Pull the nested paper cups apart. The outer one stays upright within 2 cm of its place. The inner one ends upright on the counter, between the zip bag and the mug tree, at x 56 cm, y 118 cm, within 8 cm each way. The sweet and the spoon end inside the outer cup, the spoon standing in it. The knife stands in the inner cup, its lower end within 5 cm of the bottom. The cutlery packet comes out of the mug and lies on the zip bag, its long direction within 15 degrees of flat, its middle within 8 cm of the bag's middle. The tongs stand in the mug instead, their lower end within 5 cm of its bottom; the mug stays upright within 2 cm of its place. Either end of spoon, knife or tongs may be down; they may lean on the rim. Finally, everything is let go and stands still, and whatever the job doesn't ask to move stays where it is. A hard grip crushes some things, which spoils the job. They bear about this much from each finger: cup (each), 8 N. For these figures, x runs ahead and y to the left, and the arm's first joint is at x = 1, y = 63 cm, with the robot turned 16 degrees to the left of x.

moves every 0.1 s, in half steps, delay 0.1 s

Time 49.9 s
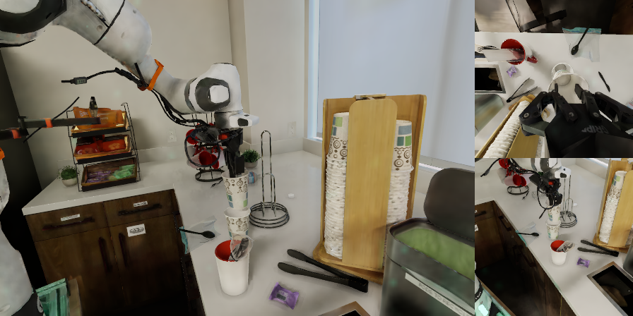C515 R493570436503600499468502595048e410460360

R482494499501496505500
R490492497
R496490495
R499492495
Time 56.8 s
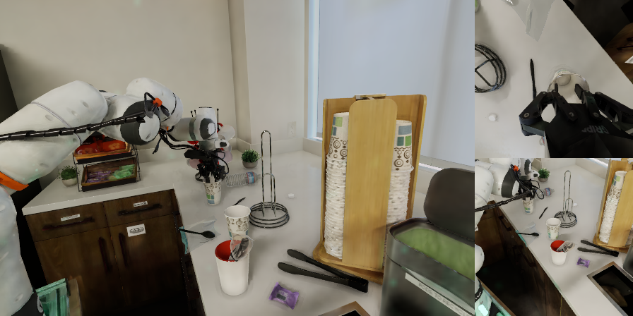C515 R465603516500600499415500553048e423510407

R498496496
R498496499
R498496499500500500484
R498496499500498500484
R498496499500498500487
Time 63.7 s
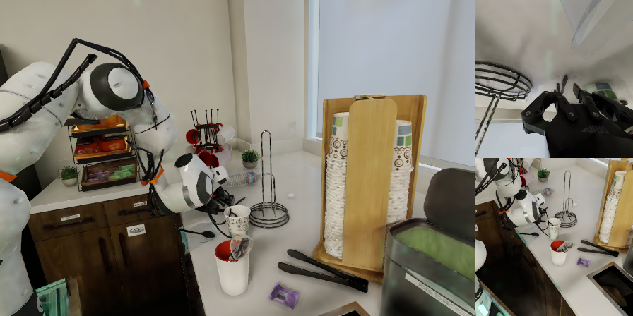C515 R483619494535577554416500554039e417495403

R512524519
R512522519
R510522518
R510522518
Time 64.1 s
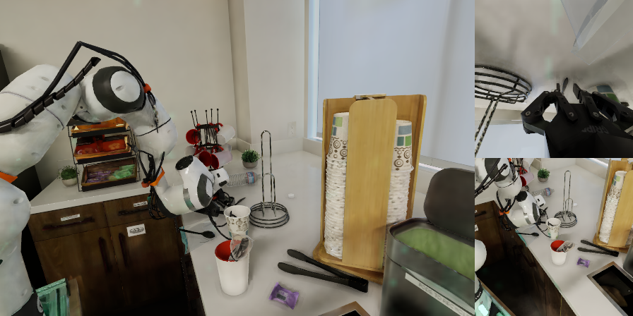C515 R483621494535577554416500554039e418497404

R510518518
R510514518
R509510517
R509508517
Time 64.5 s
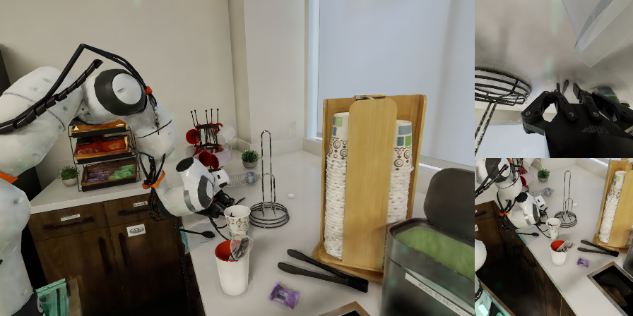C515 R483622494535577554416500554039e418498405

R510508515
R508510514
R505508510
R504506505
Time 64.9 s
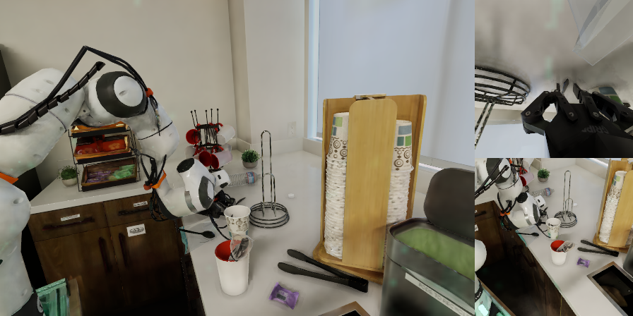C515 R484622496535576555416500554039e418500405

R501506498
R499506497
R498506496
R498506496
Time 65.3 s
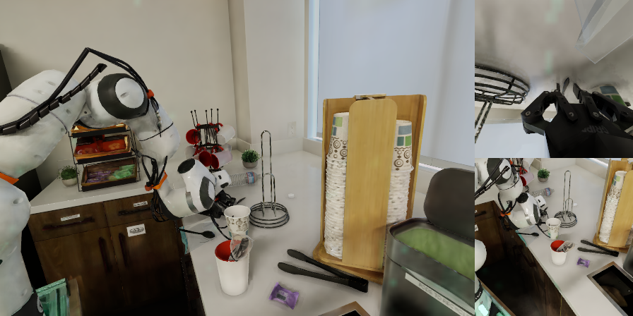C515 R485622497536575556416500554039e418501405

R498510496
R499516495
R499516495
R498516496
R499516495
R499516495
R499516495
R499516495
R499516495
R499516495
R499516495
R498516496
R499516495497500501461
R499516495497500501461
R496516495497500501464
R494510494497500501474
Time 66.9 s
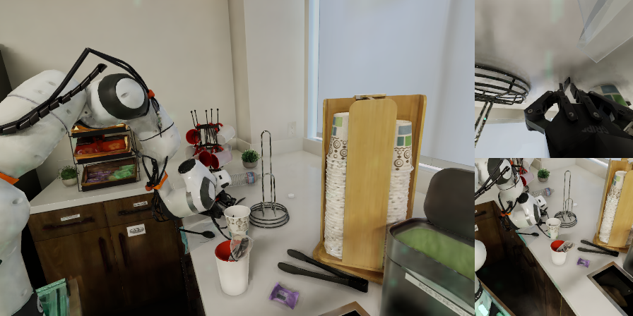C515 R485622497536575556416500554026e419501405

R492512493497500501483
R492512493497500501489
R492512493497500501489
R492512493497500501489
R492512493
R492512493
R492512493
R492512493
R492496493
R491482495
R489456491
R488430488
R485400479
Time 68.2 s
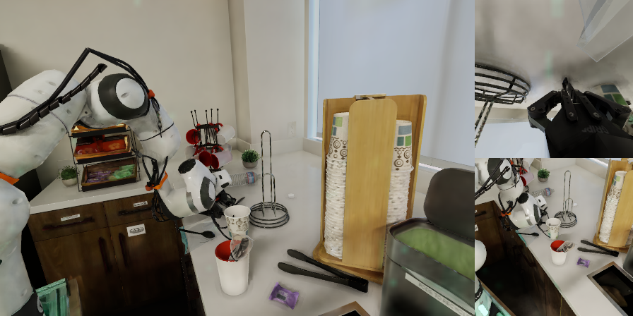C515 R485621497536574556416499554011e419500405

R479380469
R479404466493500503490
R477434465491500504490
R479466466491498504490
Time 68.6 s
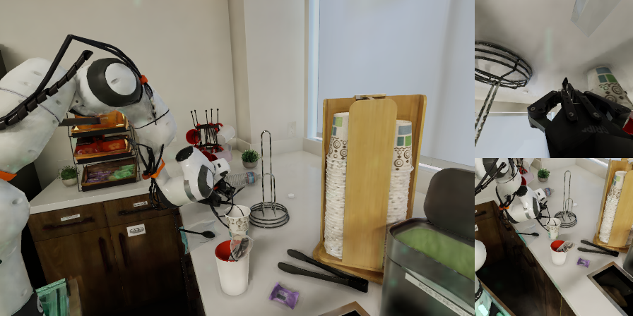C515 R485608498537573558416499555011e417492401

R481484470492498502490
R483490474492498502490
R486490477493498503490
R490486482
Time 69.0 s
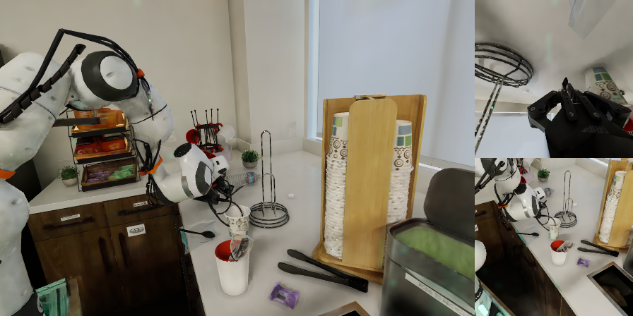C515 R484607496536574556416499554011e417489399

R494484487
R497488493
R497496498
hold
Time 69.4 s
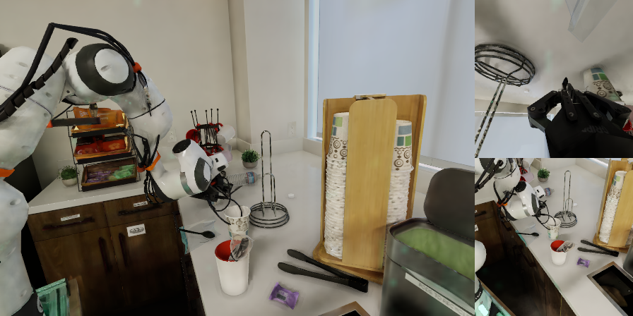C515 R483605494535576555416500554011e416486396

R501506503
R502506504
R504504505
R504504505
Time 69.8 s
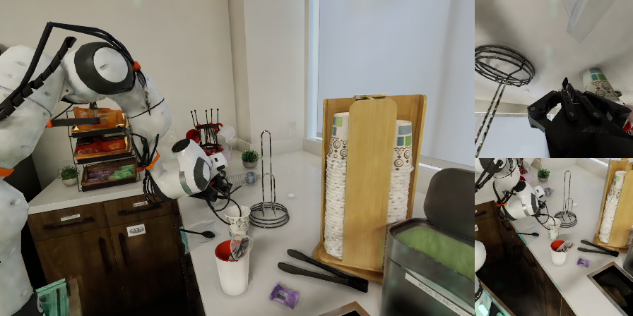C515 R482605493535576555416500554011e416485396

R504504505
R504504505
R504504505
R503504507
R503502507
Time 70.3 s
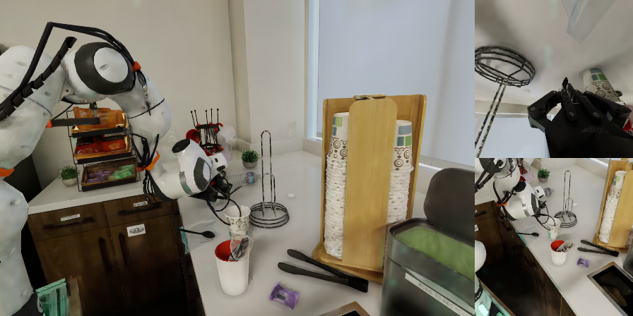C515 R482605493535576555416499554011e416485396

R503500507
R503500507
R502500504
hold
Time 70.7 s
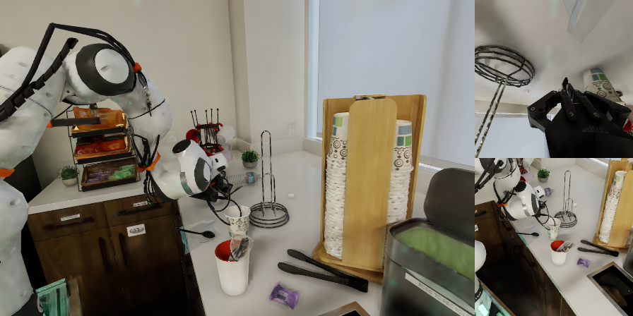C515 R483605494535576555416500554011e417486397

hold
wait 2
R494480506498512511490
R488462512496526521490
R485444514494536529490
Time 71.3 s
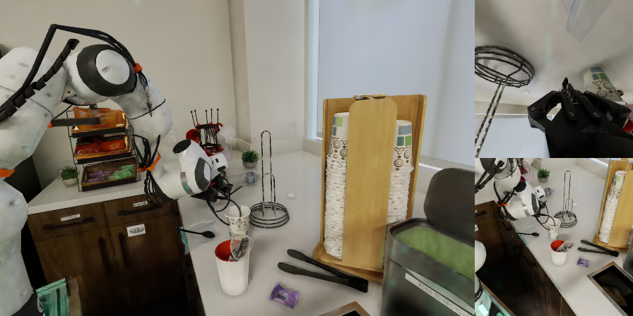C515 R483605494535576555417498555011e417486397

R483428513494540534490
R480422509492542537490
R476426504491544539490
R475430503492544540490
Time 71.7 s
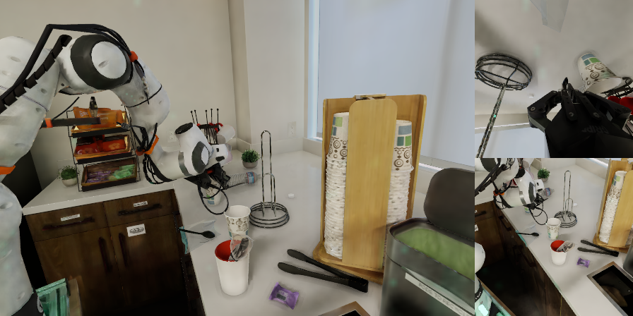C515 R482597499531583546431487571011e417481391

R472436504492544540490
R468440506492542540490
R468442506491542541490
R467442508493542543490
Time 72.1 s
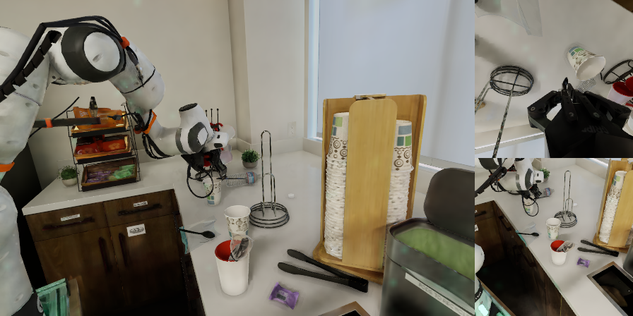C515 R480587501525589537452478585011e416476387

R468442511493542543490
R466442514493542543490
R465444516493542543490
R460446520493542543490
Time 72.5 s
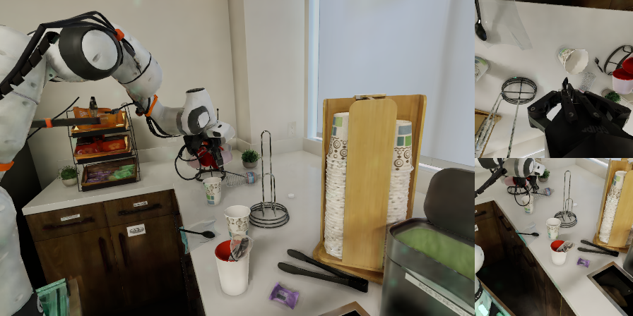C515 R477578503515594530476474593011e415475386

R459448522495542544490
R457452528495542544490
R459458533495542544490
R458464538495542544490
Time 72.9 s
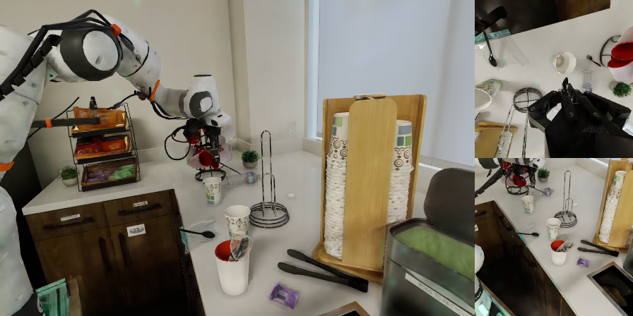C515 R474568505504597526502474597011e415476387

R456468541495540546490
R453472546495540546490
R451474550495540546490
R448480555496540545490
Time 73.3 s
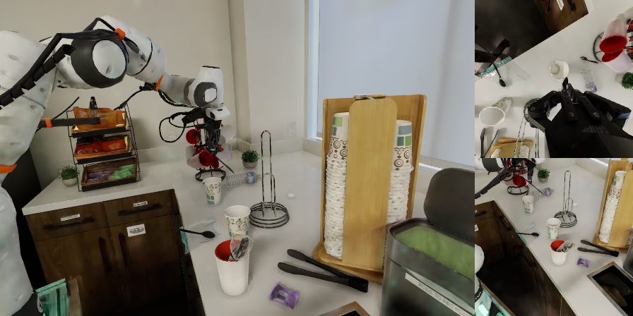C515 R471563508492597524524479595011e417479389

R446486558496540545490
R441494563496540545490
R437498565495540546490
R441526563496538545490
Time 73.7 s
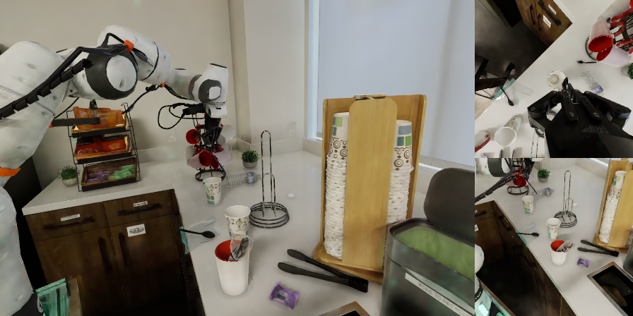C515 R466560515479594525550488586011e420485394

R443552559498534541490
R456578541499522529490
R467592527499512521490
R479590520503506514490
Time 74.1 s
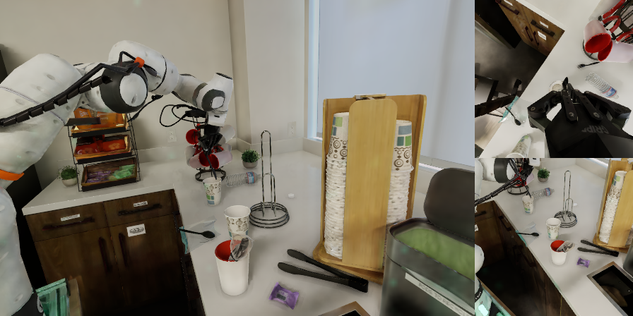C515 R462566520469591527564498577011e422492398

R481570516505504510490
R480560514505502508490
R478550510505498508490
R474544508505498508490
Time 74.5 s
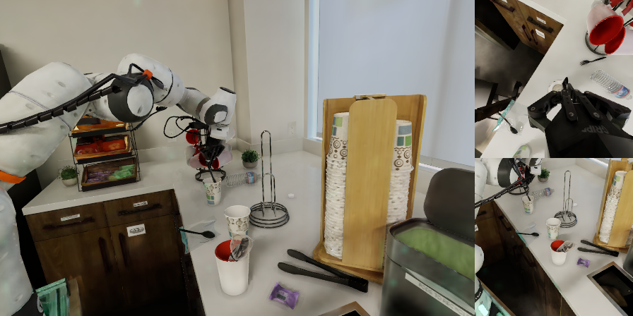C515 R463579521468591527567501575011e424497400

R475540506506496506490
R475536506506496506490
R475530506506496506490
R473524507506498506490
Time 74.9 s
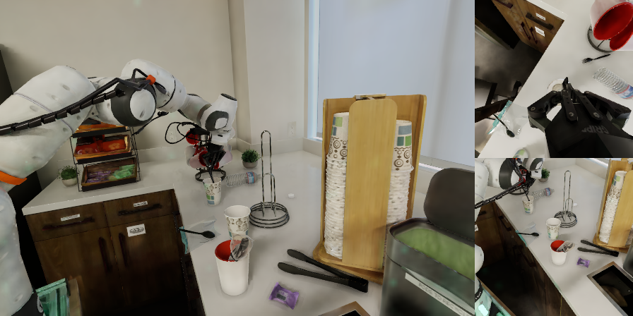C515 R463585521468591527567502575011e425500401

R473522507508498507490
R473522507508498507490
R474522505506496506490
R474518505506496506490
